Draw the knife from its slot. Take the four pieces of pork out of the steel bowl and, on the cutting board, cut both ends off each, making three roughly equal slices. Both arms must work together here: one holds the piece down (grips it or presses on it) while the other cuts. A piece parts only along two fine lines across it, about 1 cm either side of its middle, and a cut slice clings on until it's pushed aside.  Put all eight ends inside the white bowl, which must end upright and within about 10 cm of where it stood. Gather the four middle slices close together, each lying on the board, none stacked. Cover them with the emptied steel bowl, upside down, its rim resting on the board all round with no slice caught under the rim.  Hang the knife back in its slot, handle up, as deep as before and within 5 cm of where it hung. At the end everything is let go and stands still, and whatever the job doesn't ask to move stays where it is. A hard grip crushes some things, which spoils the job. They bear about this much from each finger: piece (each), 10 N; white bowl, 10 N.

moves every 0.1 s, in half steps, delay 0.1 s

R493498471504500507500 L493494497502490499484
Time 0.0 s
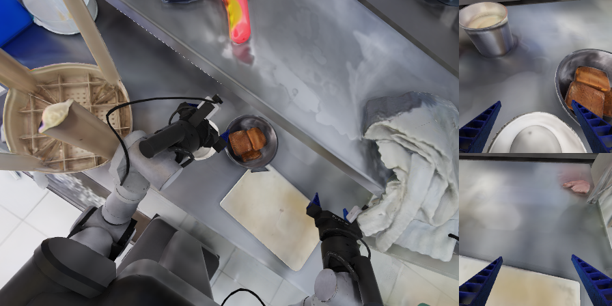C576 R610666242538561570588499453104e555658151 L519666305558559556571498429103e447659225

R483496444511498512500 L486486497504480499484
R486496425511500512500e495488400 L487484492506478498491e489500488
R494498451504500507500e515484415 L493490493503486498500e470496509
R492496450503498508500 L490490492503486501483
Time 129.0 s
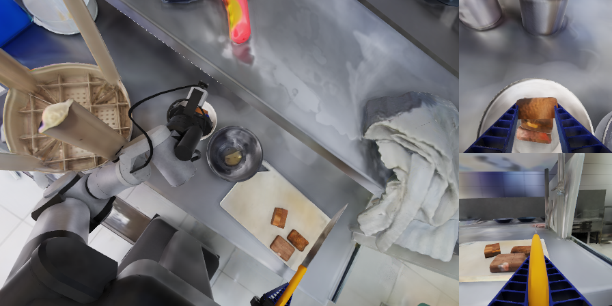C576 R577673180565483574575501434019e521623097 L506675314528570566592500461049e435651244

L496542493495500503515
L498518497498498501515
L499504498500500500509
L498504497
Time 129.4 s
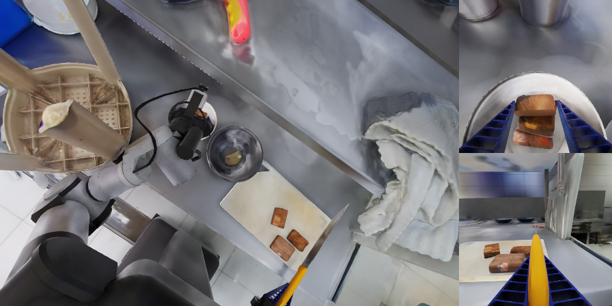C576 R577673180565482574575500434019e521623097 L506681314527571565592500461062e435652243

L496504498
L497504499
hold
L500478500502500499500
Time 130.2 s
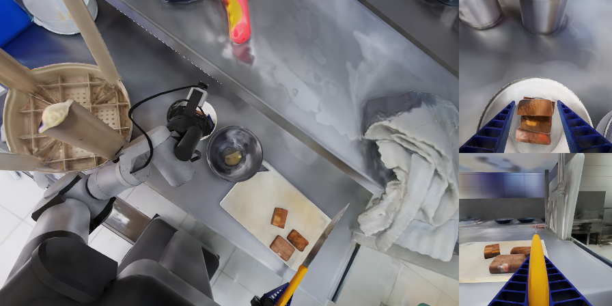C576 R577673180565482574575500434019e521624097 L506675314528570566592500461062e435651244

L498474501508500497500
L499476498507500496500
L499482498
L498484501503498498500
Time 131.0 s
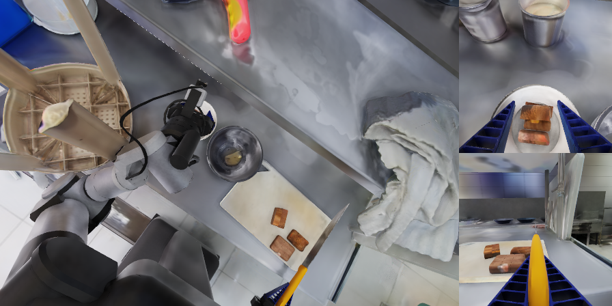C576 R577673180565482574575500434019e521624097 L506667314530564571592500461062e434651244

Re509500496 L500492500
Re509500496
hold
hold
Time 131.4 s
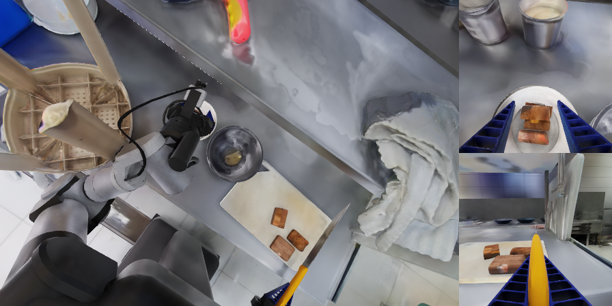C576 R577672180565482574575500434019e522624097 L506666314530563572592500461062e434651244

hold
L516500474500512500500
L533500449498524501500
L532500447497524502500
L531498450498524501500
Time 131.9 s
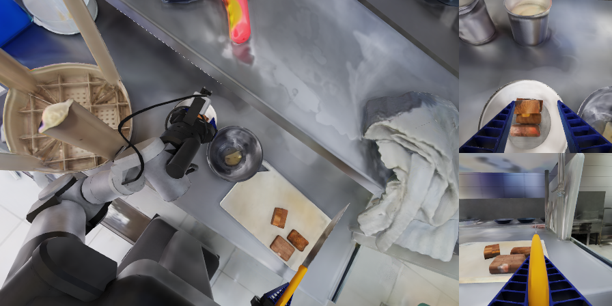C576 R577673180565482574575500434019e522624097 L510666308537563568588500452062e432651243

L534500440498528501500
L530502448498524501500
L531500450498524501500
L536500442499528503500
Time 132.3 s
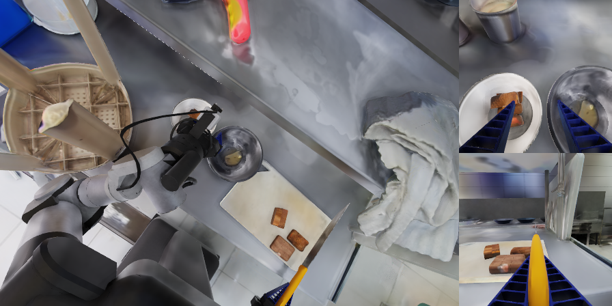C576 R577673180565482574575500434019e522624097 L516666297548565559578500438062e430651242

L531498450500524500500
L531498450498524501500
L533500442499528503500
L532498447501524502500
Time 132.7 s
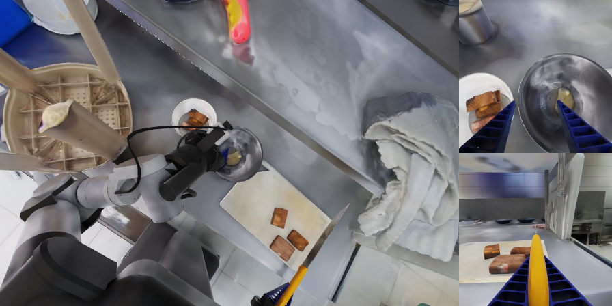C576 R577673180565482574575500434019e522624097 L523666286557566549565500424062e430650243

L532500447500524500500
L537500441500526500500
L535498445501524502500
L537498441500524500500
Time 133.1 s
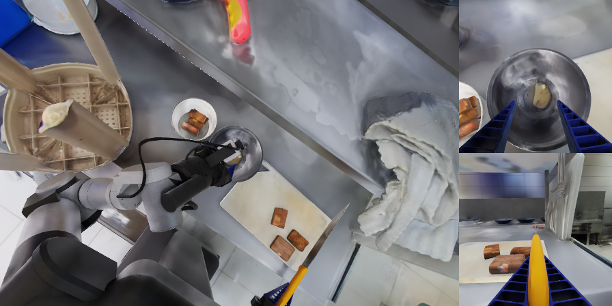C576 R577673180565482574575500434019e522624097 L529666275564566539551501414062e431650244

L539500437498526501500
L540502434498526501500
L538502438501524502500
L538506435501524502500
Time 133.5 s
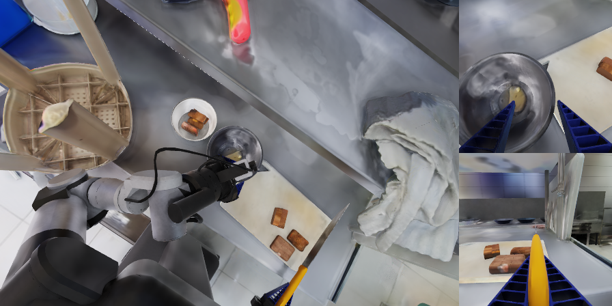C576 R577673180565482574575500434019e522624097 L537666262569567527535501406062e435651246

L539506437500526500500
L539506437498526501500
L539508437499526503500
L538508443501526502500
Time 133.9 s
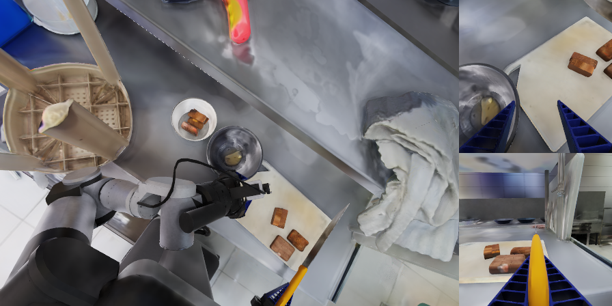C576 R577673180565482574575500434019e522624097 L545668249573568514518501402062e441652247

L538510443500526500500
L542510440500528500500
L532508451498524501500
L532508454499526503500
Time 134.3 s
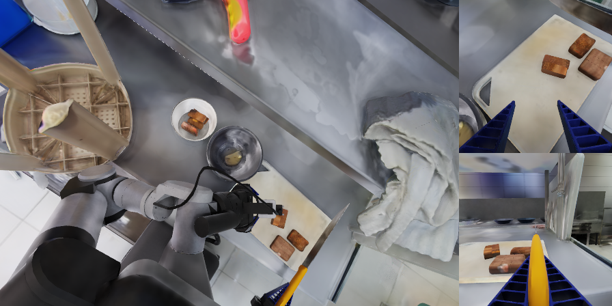C576 R577673180565482574575500434019e522624097 L552670237573568499499501400062e448652248

L539510447501532502500
L529506464500522500500
L525508466500522500500
L534510450500532500500
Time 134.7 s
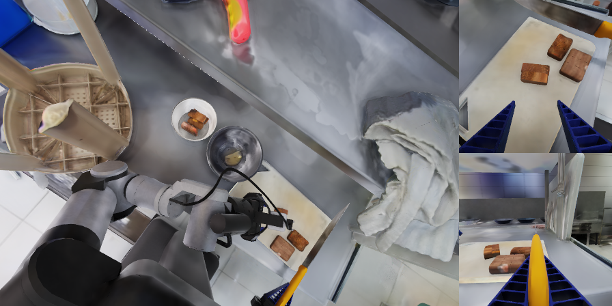C576 R577673180565482574575500434019e522624097 L558672228571569486480500402062e454650251

L540510444499538503500
L537512448499536503500
L523506473500520500500
L518506473501518502500
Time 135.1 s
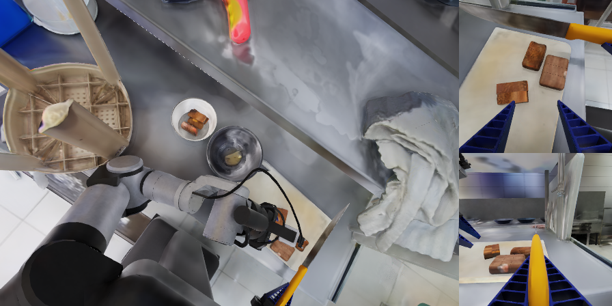C576 R577673180565482574575500434019e522624097 L565674218565569469458500409062e463648253

L520506465501524502500
L522504465500522500500
L512504482500512500500
L510502483501510502500e518482517
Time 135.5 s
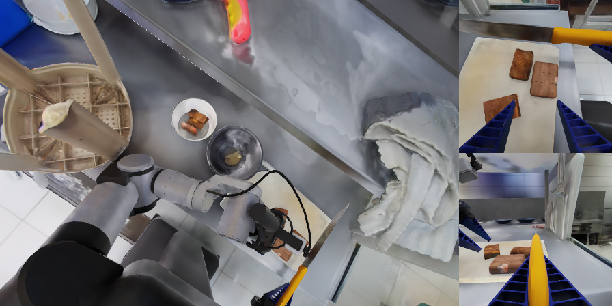C576 R577673180565482574575500434019e522624097 L568675213560570461446499416062e469646254

L511502481501512502500e523478520
L510502486503512501500
L508504490502510499500
L508502487500508500500
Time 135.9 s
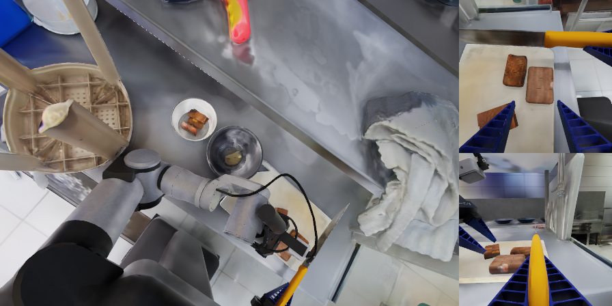C576 R577673180565482574575500434019e522624097 L570676209556570457439500420062e472643257

L507502486500508500500
L507500486500510500500e517482515
L508500487500508500500e518478517
L505502497
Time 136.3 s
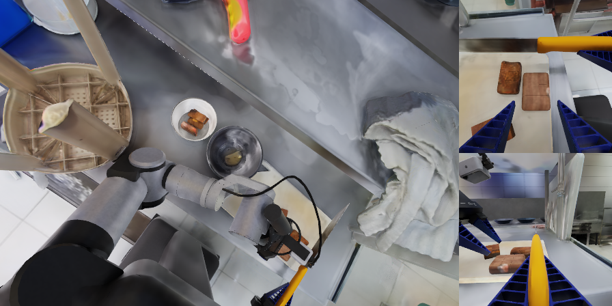C576 R577673180565482574575500434019e522624097 L571676206554570453435499424062e475641258

hold
hold
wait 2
L505526497
L508552494500498500500
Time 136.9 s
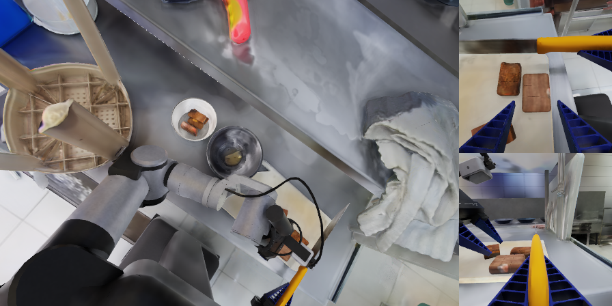C576 R577673180565482574575500434019e522624097 L572677206554570453434500425062e476640258

L501542494
L498530494
L501530497e498498504
L498524497501500502495e499496506
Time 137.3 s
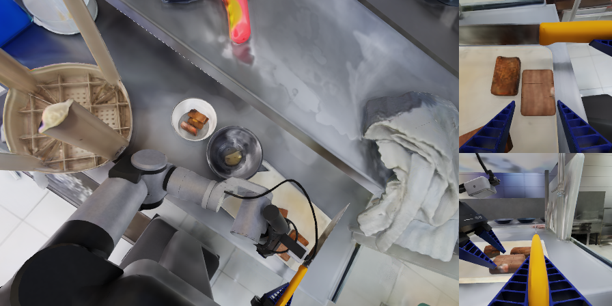C576 R577673180565482574575500434019e522624097 L573684205554570453435500424062e475642256

L497508502501500502495
L500500500500500500495
L499500498500500500495
L500500500500500500495
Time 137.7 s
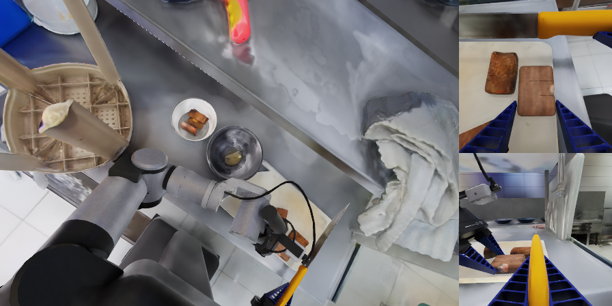C576 R577673180565482574575500434019e522624097 L573687205554571454435500424057e474642257

L500498500500500500495
L499500498500500500495
L499500498500500500495
L500500500500500500495
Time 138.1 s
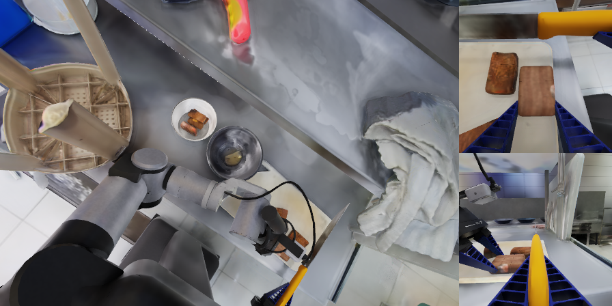C576 R577673180565482574575500434019e522624097 L573686205554571454435500424050e474642257

L500500500500500500495
L500500500500500500495
L500500500500500500495
L500500500500500500495
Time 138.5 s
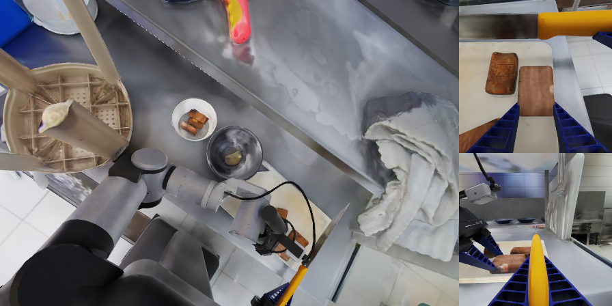C576 R577673180565482574575500434019e522624097 L573686205554571454435500424045e474642257

L500500500500500500495
L500500500500500500495
L500500500500500500508
L500464500
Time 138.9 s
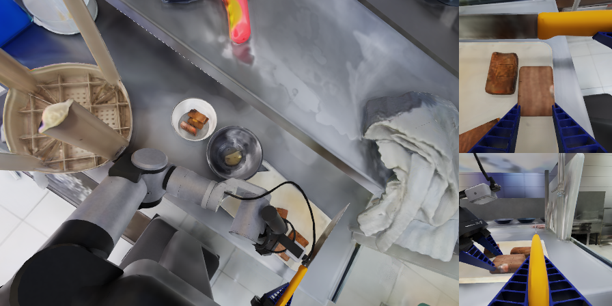C576 R577673180565482574575500434019e522624097 L573686205554571454435500424043e475641257

L500428500
L506442501
L504480502
hold
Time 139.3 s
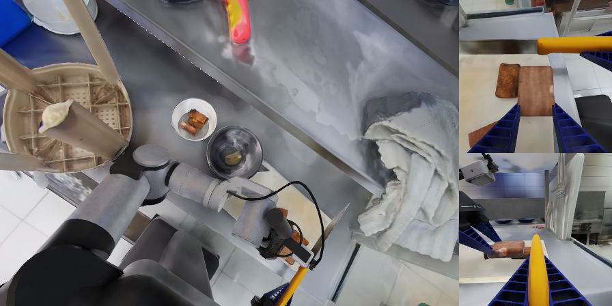C576 R577673180565482574575500434019e522624097 L573677205554570454435500424043e475640259

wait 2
L496508512495496486500
L494514523491492472500
L486522522490486471500
L489518512491484472500
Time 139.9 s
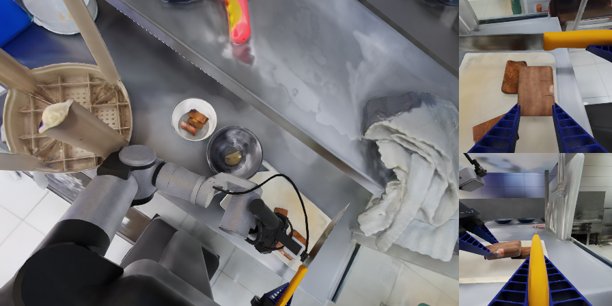C576 R577673180565482574575500434019e522624097 L572679209564561454439506421043e466643258

L485512506493480478500
L483508507495474482500
L472496516497470495500
L461490531497468507500
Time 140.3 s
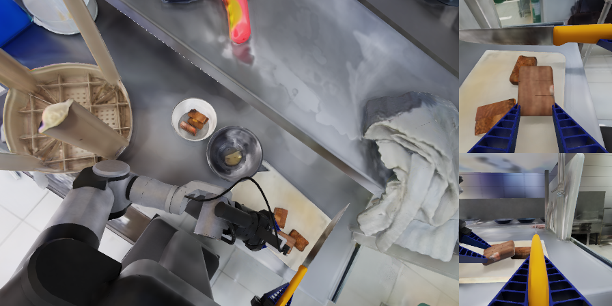C576 R577673180565482574575500434019e522624097 L569682212579550465454511412043e451651250

L458484545500470510500
L453490549501472516500
L469492533501482512500
R480502513500490500490 L470490530498490511500
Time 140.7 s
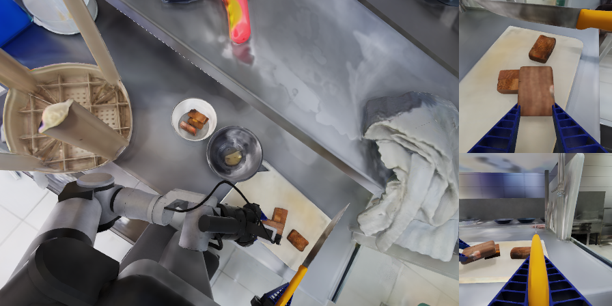C576 R577673180565482574575500434019e523624097 L561681221580558481472508404043e443653244

R459504528500478500490 L458494545496490519500
R456504528501478502490 L462490550500490517500
R453504530501476502490 L469496540499494513500
R441504538500470500490 L467512537496496515500
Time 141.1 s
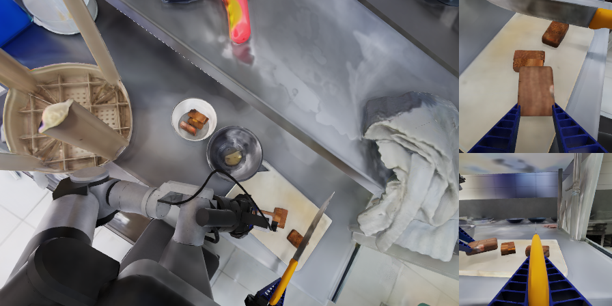C576 R570673185555482582583500444019e526624096 L553680229573567485478503403043e442652247

R459504528498478501490 L479512529498496511500
R464504525498480501490 L493518514
R459502528500478500490 L501524502
R459502528501480502490 L498530501
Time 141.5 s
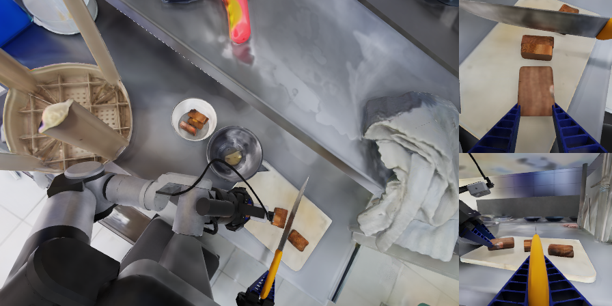C576 R561674191540482590591500459019e531624095 L549683233569571485480500402043e440650249

R477502516501488502490 L500518500e494508485
R480502513500490500490 L500508500e497506488
R477502513500488500490
R477502513500488500490
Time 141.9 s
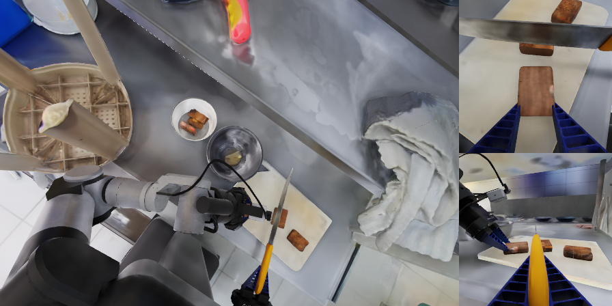C576 R555674195531482593595500468019e534626095 L549686233569571485479500402043e439651247

R483502511500492500490
R485502510500494500490
R487502509500494500490
R488502508500494500490
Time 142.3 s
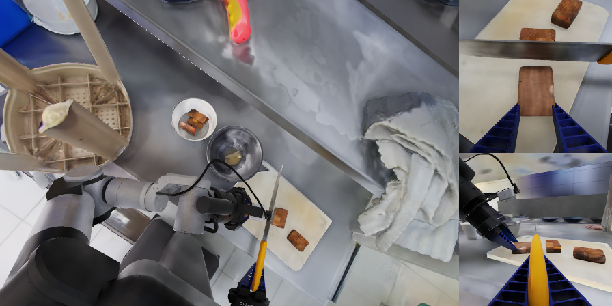C576 R552674197526482595596500473019e536626095 L549686233569571485480500402043e439651247

R487502506500494500490
R487502506498492501490
R491502504
R495498503
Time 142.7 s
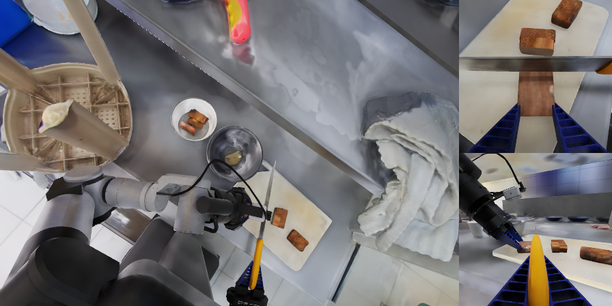C576 R550675198522483596597500478019e537627095 L549686233569571485480500402043e440651247

R497498502
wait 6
R495512503
R490524507498500501490
R494532506
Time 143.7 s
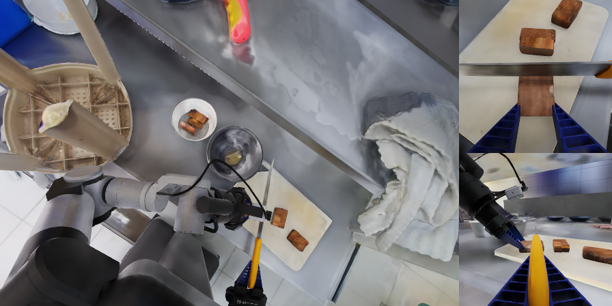C576 R549676199521483596598500478019e537628096 L549686233569571485480500402043e440651247

R499536503
R500536500
R500536500
R510518493
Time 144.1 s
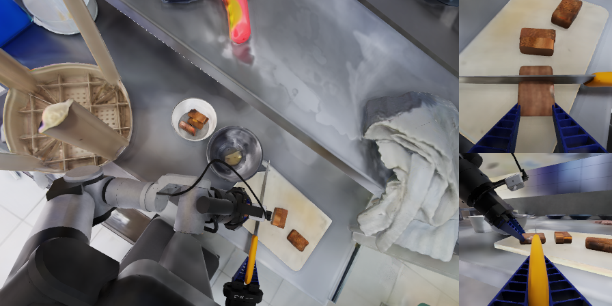C576 R548682199521483596598500478019e537632099 L549686233569571485480500402043e440651247

R522504485
R530500480
R536498478
R517470489
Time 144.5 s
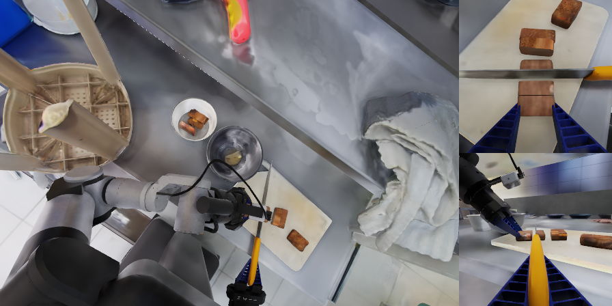C576 R552683197521483596598501479019e539632098 L549686233569571485480500402043e440651247

R498442501
R493448504
R474476518
R453494534
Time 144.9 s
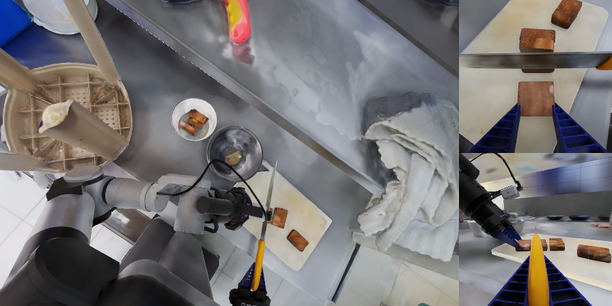C576 R551675197521483596598500479019e539626095 L549686233569571485480500402043e440651247

R455498530
R478508515
R490518507
R495528503
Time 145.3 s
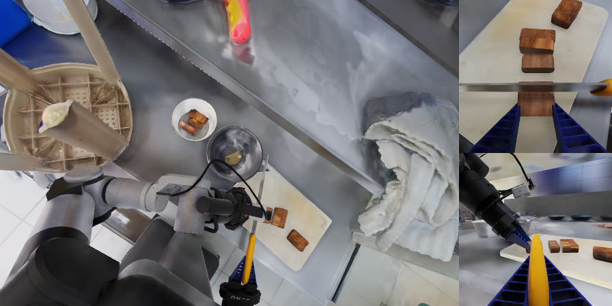C576 R544676202521483596598501479019e534629097 L549686233569571485480500402043e440651247

R498534501
R498538501
R501536502
R508520494
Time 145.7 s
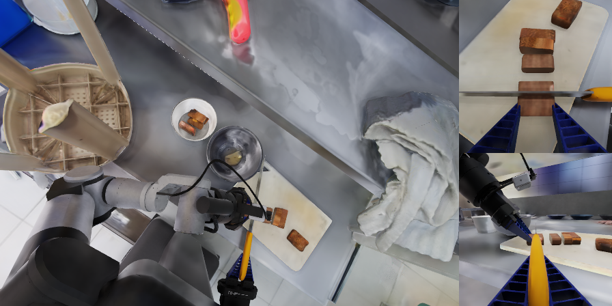C576 R544682202521483596598500478019e534633100 L549686233569571485480500402043e440651247

R515502490
R513498491 L494482502
R511500495 L489468502
R505502497 L492464503
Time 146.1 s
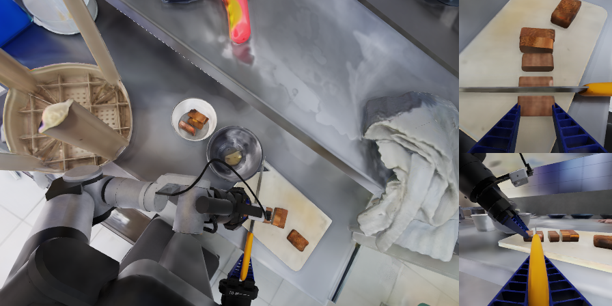C576 R545683201521483596598500479019e535634100 L548685233569571485480500402043e439651248

R503500498 L494470502
R503502498 L496476501
R503502498 L496480501
R503502498 L498484501
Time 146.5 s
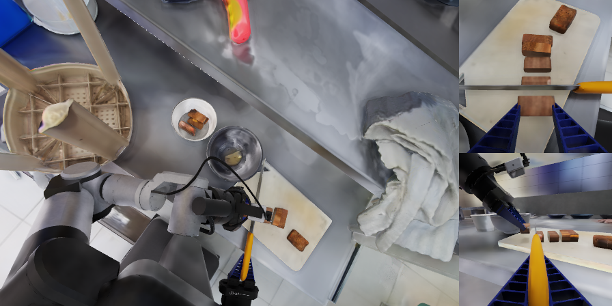C576 R545683201521483596598500479019e535634100 L546680234569571485480500402043e439650249

L498486501
L498486501
L497486502
L498486501
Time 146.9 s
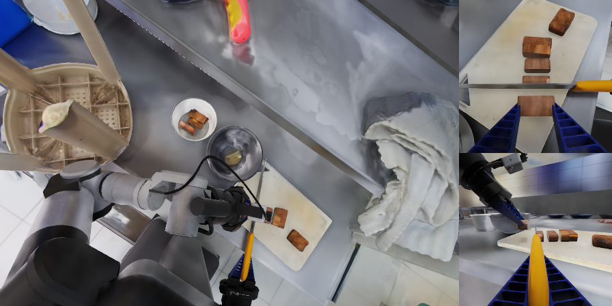C576 R546683201521483596598500478019e535634100 L546677234569571485480500402043e439649250

L500492500
L502496499
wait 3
L492482524499488496500
L482468548500474493500
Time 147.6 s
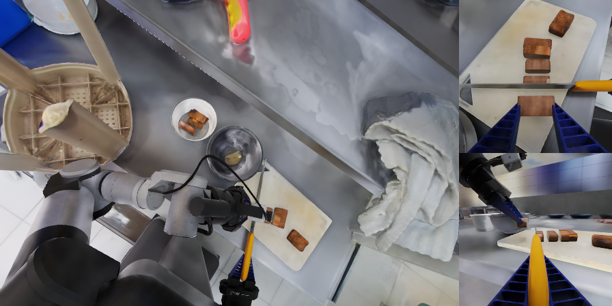C576 R546683201521483596598500478019e535634100 L545675235570570486481500402043e439649251

L481474544501478494500
L483478543501478497500
L482476558501472497500
L483478550502478496500
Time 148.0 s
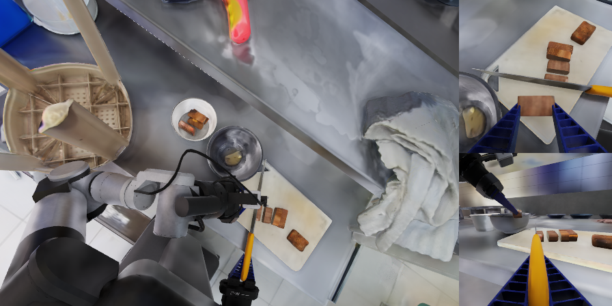C576 R546683201521483596598500478019e535634100 L542670245573568500499500400043e435649249

L483482550501478497500
L481484561499472498500
L484488554500476500500
L483492553500476500500
